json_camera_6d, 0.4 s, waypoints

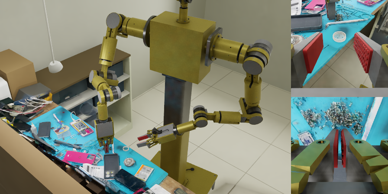R -211 286 1819, 1 83 56, 95 -18 26, 4. L -29 240 1805, -90 32 28, 6 -56 83, 44. Base. Camera 1283, 0 -83 -56
{"right": {"position": [-0.211, 0.286, 1.819], "rotation": [-0.315, -0.528, 0.788, 0.949, -0.183, 0.257], "gripper": 0.004}, "left": {"position": [-0.029, 0.240, 1.805], "rotation": [-0.423, -0.766, -0.483, 0.062, -0.557, 0.828], "gripper": 0.044}, "base": [0.000, 0.000, 0.000]}

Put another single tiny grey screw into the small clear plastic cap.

{"right": {"position": [-0.210, 0.284, 1.817], "rotation": [-0.317, -0.529, 0.787, 0.948, -0.184, 0.259], "gripper": 0.004}, "left": {"position": [-0.029, 0.240, 1.805], "rotation": [-0.424, -0.767, -0.482, 0.062, -0.555, 0.829], "gripper": 0.046}, "base": [0.000, 0.000, 0.000]}
